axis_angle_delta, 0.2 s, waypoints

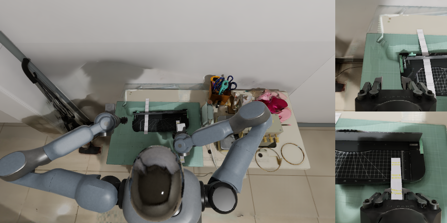R 386 -74 24, 50 4 -86, 8 -100 0, 22. L 424 274 132, 45 1 -89, 1 -100 0, 43. Camera -27 -36 1157, 45 3 -89, 3 -100 -2

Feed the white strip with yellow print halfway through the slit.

right position: 0.1 5.2 0.7; rotation: 0.32 -0.94 -0.06 2.0; gripper: 0.0
left position: 0.0 0.0 0.0; gripper: 4.3
